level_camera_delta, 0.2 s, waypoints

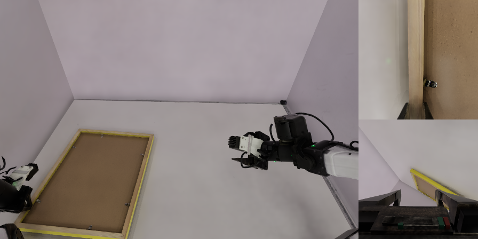R 193 529 464, -65 56 51, -18 54 -82, 52. L -460 641 333, 2 98 22, 100 0 -9, 15. Camera 688, 1 65 76, 100 -1 0

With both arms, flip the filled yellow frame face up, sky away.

R466499510515495506501 L501479501494499500485
